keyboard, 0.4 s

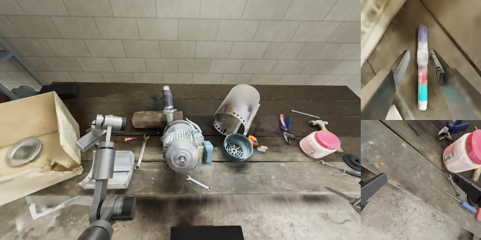R 614 547 119, 0 82 57, 79 -36 50, 92. L -431 666 334, -49 85 17, 54 15 83, 28. Camera 701, 2 81 59, 100 -2 0

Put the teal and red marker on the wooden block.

L> f5 x1
